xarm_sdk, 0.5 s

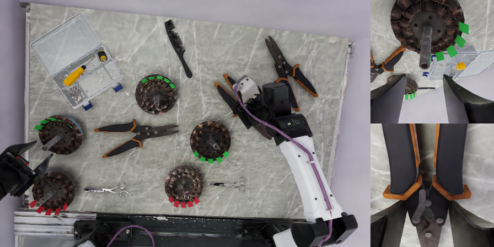R 450 -189 27, 20 22 -95, 69 -72 -2, 54. L 313 445 157, 21 -4 -98, 69 72 12, 50. Camera 477 96 804, -10 -8 -99, 5 -100 8
right.set_servo_cartesian([449.8, -188.6, 26.9, -179.0, -17.3, 43.5])
right.set_gripper_position(523)
left.set_servo_cartesian([313.3, 444.6, 157.2, 173.0, 10.5, 135.1])
left.set_gripper_position(484)

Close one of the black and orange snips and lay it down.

right.set_servo_cartesian([457.2, -186.8, 37.6, -179.8, -19.4, 43.9])
right.set_gripper_position(134)
left.set_servo_cartesian([313.5, 444.7, 157.2, 172.9, 10.5, 135.1])
left.set_gripper_position(486)
